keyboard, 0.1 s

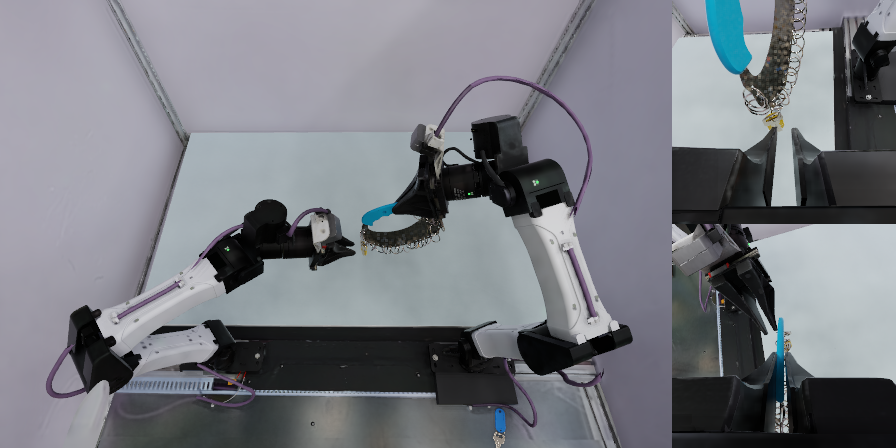R 108 564 379, -91 39 12, 19 14 97, 7. L 19 678 353, 96 22 16, 13 13 -98, 13. Camera 967, -1 86 52, 100 1 0

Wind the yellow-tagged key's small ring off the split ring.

R> x7 L> d2 i2 q2 x1
